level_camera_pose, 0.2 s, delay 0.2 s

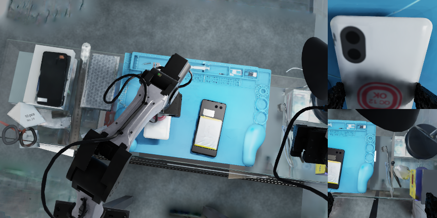R 327 820 99, 5 88 48, 99 0 -10, 94. L -13 1098 205, -2 100 -2, 99 2 -10, 72. Camera 1142, 0 98 18, 100 0 0
R582705275505588548599500490094 L497775301498600498599502490072

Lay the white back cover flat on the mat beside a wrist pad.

L494776303499600499599501487066
